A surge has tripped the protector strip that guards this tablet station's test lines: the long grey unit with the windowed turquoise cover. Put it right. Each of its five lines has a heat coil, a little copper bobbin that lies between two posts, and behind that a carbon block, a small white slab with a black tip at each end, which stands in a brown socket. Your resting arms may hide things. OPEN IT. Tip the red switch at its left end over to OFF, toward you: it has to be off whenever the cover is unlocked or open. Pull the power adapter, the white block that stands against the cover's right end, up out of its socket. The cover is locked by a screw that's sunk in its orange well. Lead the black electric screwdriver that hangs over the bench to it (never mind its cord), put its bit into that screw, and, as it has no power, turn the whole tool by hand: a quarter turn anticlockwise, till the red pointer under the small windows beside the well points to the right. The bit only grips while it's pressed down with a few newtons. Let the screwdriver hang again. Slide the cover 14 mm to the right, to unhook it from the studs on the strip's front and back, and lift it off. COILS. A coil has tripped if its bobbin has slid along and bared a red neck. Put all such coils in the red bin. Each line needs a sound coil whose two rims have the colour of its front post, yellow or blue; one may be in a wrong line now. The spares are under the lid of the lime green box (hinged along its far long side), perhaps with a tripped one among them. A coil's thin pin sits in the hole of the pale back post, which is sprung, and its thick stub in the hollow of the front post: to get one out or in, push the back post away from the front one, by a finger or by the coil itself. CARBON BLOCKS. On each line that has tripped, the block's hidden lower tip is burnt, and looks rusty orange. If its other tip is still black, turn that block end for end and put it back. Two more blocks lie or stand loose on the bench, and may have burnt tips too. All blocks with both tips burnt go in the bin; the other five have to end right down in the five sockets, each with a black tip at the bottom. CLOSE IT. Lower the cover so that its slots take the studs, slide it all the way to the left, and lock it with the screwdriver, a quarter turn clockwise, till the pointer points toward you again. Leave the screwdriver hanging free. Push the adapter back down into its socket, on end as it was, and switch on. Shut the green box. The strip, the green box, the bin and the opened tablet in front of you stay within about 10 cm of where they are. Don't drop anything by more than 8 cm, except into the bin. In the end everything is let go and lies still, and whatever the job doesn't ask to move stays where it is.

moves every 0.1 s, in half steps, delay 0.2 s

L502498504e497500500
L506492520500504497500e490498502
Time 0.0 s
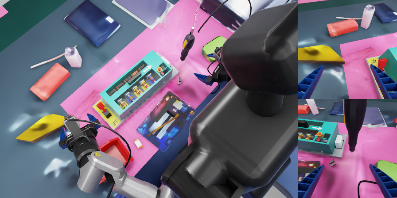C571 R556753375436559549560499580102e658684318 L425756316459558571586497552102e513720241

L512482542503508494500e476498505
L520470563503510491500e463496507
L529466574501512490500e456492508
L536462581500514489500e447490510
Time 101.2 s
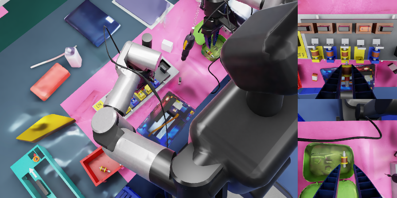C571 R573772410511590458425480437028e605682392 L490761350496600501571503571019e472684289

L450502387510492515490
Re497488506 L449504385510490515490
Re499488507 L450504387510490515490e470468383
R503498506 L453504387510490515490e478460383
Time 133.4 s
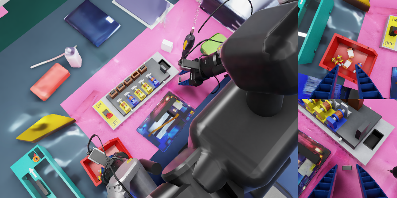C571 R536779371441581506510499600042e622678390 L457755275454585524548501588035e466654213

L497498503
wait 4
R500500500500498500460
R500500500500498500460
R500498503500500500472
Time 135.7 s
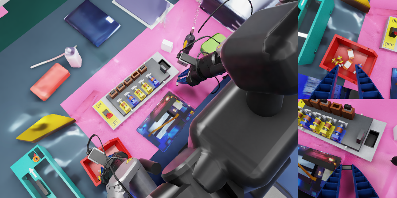C571 R531765364445583510541516590021e619679391 L457755275453585525547501588036e466654213

R373438518503532497490
R371458529513524495490
R374484543524518495490
R378504547531514493490e356494460
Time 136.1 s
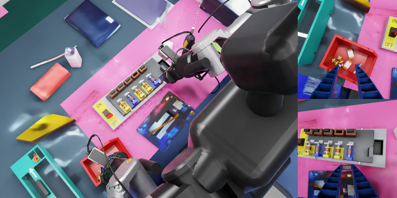C571 R513755363452586518564521574021e599687390 L457755275453585525547501588036e466654213

R402520540527510492490e383490458
R418520535522508494490
R458516521513504495490
R486504503
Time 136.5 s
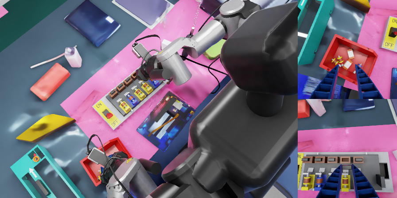C571 R488755373459582540573503568021e571687382 L457755275453585525547501588036e466654213

hold
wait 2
R500506497
R501510496
R501510496500500503490
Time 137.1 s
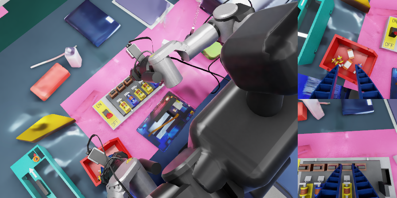C571 R484756374461581543574500568021e566687379 L456755275453585525547501588036e466654213

R504512496
R505514494
R503512497
R501512499
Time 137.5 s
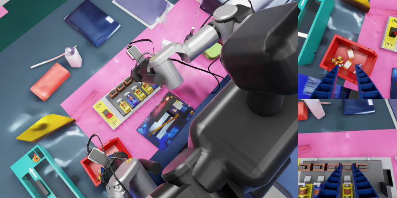C571 R484758374459580543573500568021e566688379 L456755275453585525547501588036e466654213

R501512499
R503512497
R503512497
R500514497
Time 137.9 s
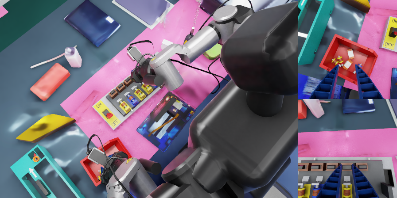C571 R485760374459580544573500568021e567689378 L456755275453585525547501588036e466654213

R500514497
R501514499
R501510499
R501510499
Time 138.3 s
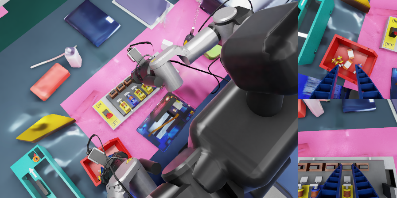C571 R484762374459580543573500568021e567690378 L456755275453585525547501588036e466654213

R500512497
R501514499
R501510499
R501510499
